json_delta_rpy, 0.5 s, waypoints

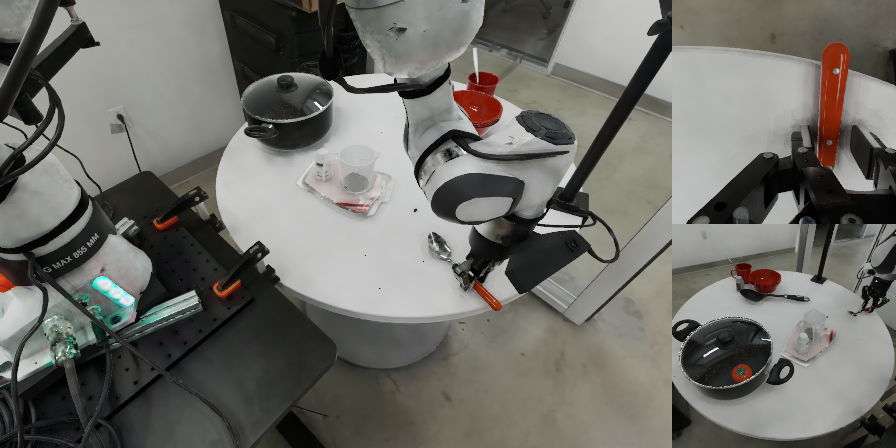R 472 -384 14, 0 0 -100, -97 26 1, 33. Camera 49 -466 604, 45 48 -76, 69 -72 -4

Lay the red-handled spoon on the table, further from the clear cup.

{"arm": {"position": {"x": 1.8, "y": -0.9, "z": 3.3}, "rotation": {"roll": -0.1, "pitch": -0.2, "yaw": -0.6}, "grip": 0.00}}
